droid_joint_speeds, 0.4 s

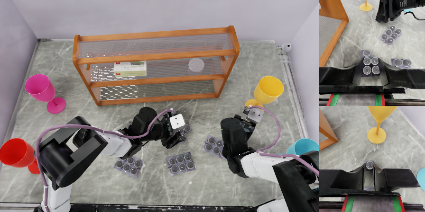R joints 21 91 20 31 42 28, 322 -294 21, 77 -43 -47, -48 -88 1, 23. L joints -43 119 49 45 28 12, 298 -78 26, 26 -90 -36, -96 -28 1, 50. Camera -4 -7 852, 44 1 -90, 2 -100 -1

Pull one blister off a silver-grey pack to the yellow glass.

[-0.07, -0.26, 0.01, -0.09, -0.24, -0.27, 0.80, 0.00, 0.00, 0.00, 0.00, 0.00, 0.00, 0.50]
